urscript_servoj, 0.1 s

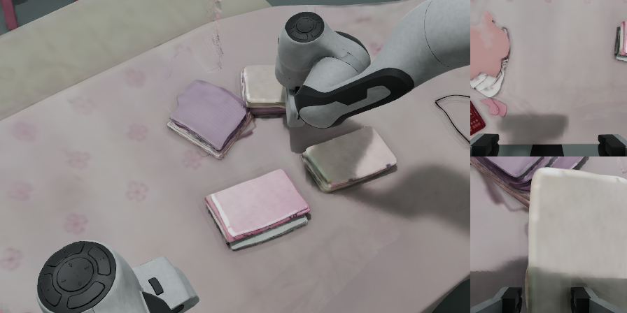R joints 5 40 4 -103 -23 149 14, 675 -238 80, 18 -13 -97, 83 -51 22, 39. L joints -1 -39 0 -159 -1 121 45, 329 322 308, 2 0 -100, -1 -100 0, 78. Camera 128 291 1019, 43 -30 -85, -56 -83 0
servoj([0.0820, 0.6925, 0.0697, -1.7902, -0.4067, 2.6089, 0.2410]) # right
rq_move(128) # right
servoj([-0.0143, -0.6867, -0.0085, -2.7762, -0.0112, 2.1077, 0.7809]) # left
rq_move(0) # left

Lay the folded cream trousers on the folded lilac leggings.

servoj([0.0843, 0.7212, 0.0649, -1.7674, -0.4123, 2.6402, 0.2479]) # right
rq_move(255) # right
